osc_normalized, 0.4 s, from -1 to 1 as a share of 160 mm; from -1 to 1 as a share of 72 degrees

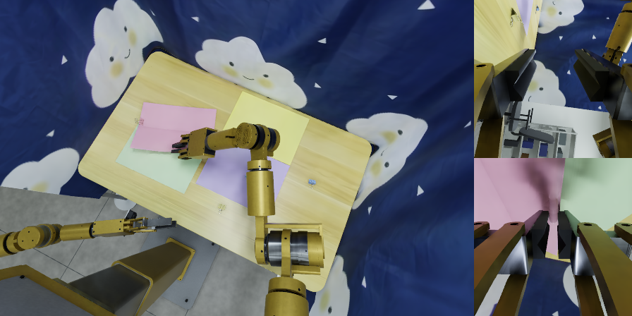R 457 57 67, -16 63 -76, -94 -34 -9, 9. L 229 -58 96, 51 -86 1, 13 9 99, 42. Camera 333 -240 893, 22 10 -97, 43 -90 1

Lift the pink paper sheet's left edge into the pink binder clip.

[0.133, 0.049, -0.167, 0.037, -0.091, -0.001, 0.92, -0.006, -0.003, -0.001, 0.002, -0.003, -0.002, 0.05]
